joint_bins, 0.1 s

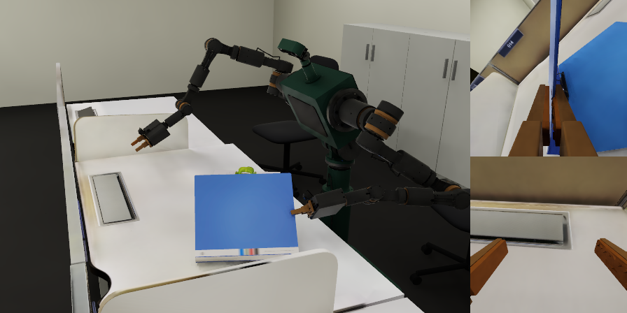R joints 46 79 92 78 -19 -31 5, 706 -352 131, 86 6 -50, 8 -100 1, 72. L joints -62 -73 95 -152 31 16 7, 344 464 130, 98 -13 -15, -20 -71 -68, 1. Camera 988 1673 812, -32 -88 -34, -94 35 0

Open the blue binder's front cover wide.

128 128 128 128 128 128 128 253 129 132 123 128 120 128 128 0
